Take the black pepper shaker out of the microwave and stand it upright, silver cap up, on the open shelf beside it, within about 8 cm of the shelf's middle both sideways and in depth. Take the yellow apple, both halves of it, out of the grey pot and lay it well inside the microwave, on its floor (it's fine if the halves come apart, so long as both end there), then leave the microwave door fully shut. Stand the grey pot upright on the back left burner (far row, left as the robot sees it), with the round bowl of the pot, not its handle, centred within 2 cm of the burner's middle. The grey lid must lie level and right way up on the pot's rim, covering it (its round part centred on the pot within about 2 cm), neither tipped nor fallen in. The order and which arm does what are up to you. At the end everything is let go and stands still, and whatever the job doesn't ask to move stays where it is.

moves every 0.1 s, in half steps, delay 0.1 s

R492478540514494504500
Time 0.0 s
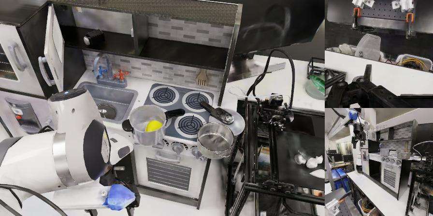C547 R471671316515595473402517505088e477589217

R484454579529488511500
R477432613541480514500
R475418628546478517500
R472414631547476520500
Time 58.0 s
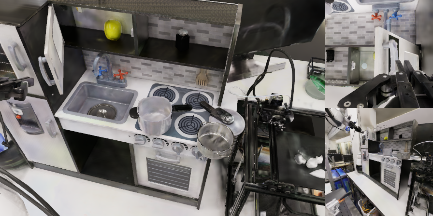C547 R412622390536544583408502539007e472587250

R481498519505504503500
R484498514505502503500
R489500510
R492500505
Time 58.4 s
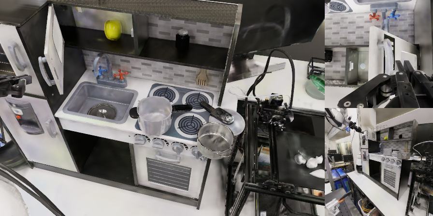C547 R410622392536544582408502539007e471588252

R494498501
R496498502
R496498502
R496498502
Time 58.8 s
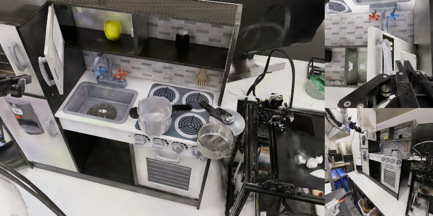C547 R410622392536544582408501540007e471588252

hold
R499496502
hold
hold
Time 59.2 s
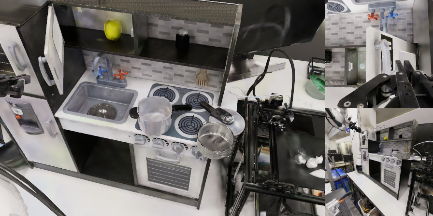C547 R409622392536543583408499540007e470588253

hold
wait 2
R503502530
R503502559
R503502559
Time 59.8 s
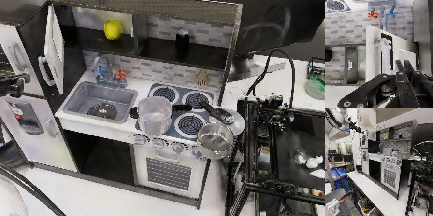C547 R410621393536542583408500540007e470588254

R526502568
R547500572498496499500
R542496557498494499500
R558494543498490499500
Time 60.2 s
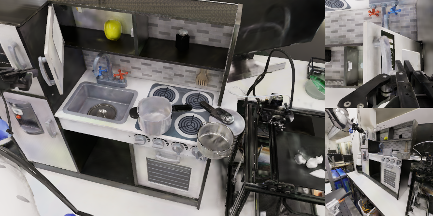C547 R415622401538542582409500543007e469589258

R569494529498486499500
R578496518498486499500
R596498513499484497500
R603498508499484497500
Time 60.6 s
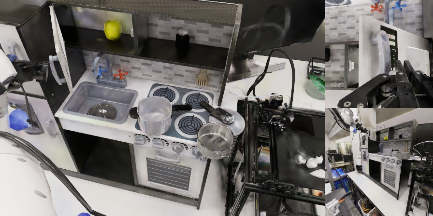C547 R424622407536542583408499540007e472589257

R599500503499484497500
R599500507497484498500
R597502511497482498500
R592502515498484499500
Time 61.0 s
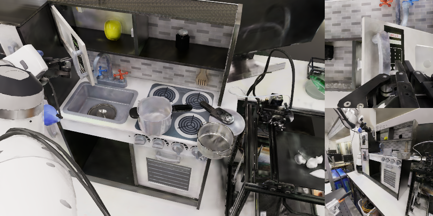C547 R440621411532542585407500536007e476587254

R589502523498484499500
R588502529498484499500
R581500532498484499500
R578500541498484499500
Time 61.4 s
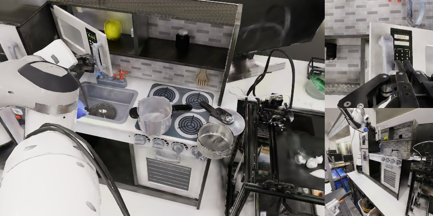C547 R451621416529542586405500532007e479587254

R575500549497484501500
R563502551499484502500
R557500559499484502500
R548496563499486502500
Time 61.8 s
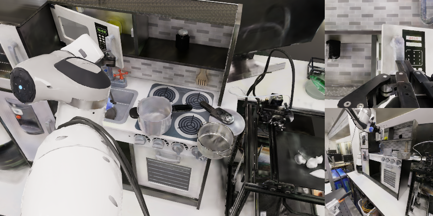C547 R462622422526541587404502528007e480588257

R536494555498488503500
R528492553500488504500
R523490550501490503500
R522490544501490503500
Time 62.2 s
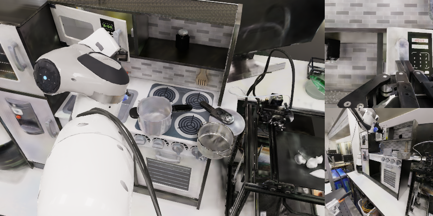C547 R467623429523543587403502525007e481589262

R522488540501492503500
R518488535502492504500
R517486529502492504500
R513488525503492502500
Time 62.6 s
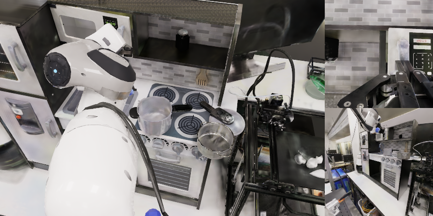C547 R470623433523543587403502524007e481590266

R511488524503494502500
R508488521502494504500
R508486521502494504500
R509486520502494504500
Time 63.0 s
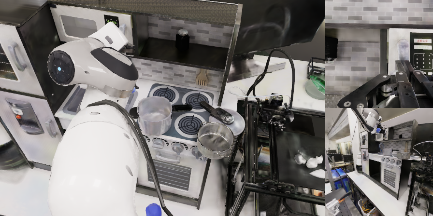C547 R470623435523543587403502524007e481591268

R509486520503494502500
R508488517502494501500
R508488514502494501500
R507488511501494503500
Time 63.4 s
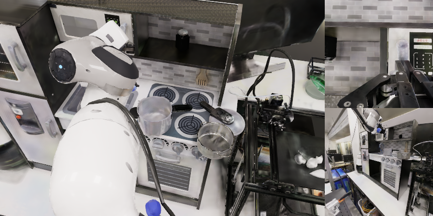C547 R471623437523543588403502524007e480591269

R506486509502494504500
R507486507502494504500
R507488507502494504500
R507490507502494501500
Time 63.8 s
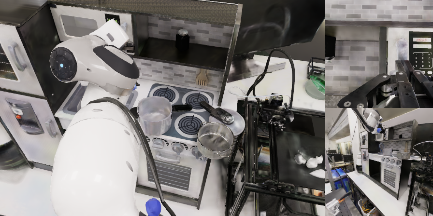C547 R471623437521543588403501523007e481592269

R506492506
R506492506
R506492506
R506492506
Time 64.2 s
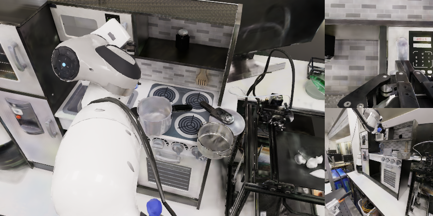C547 R471623437521543588403502522007e481592269

R507498488492496505500
R511504471483496508500
R515510453473494509500
R517516435465496507500
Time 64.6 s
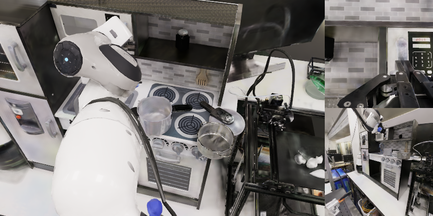C547 R471623437517548586402499520007e481591268

R522524412456494506500
R522530396451492507500
R538534397455486505540
R556538403460482503540
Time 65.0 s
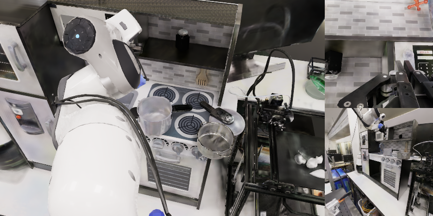C547 R476626427511567573401499516015e482590264

R560536419468482502540
R570538433477480500540
R576538446484478499534
R577536452487478499525
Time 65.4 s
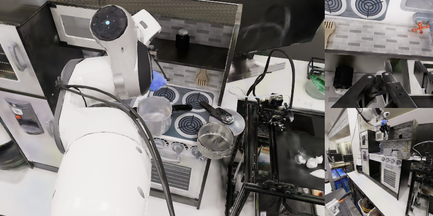C547 R485630422505574567400501507047e484588260

R582536455489476498516
R584534456489476498507
R579532457491476499500
R580530455491476499500
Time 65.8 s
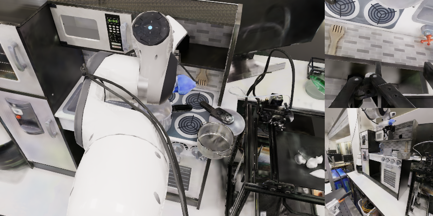C547 R499634419499576565400502496063e486588260

R579530457491474499500
R579532460489474498500
R582532464489472498500
R584534467490472501500
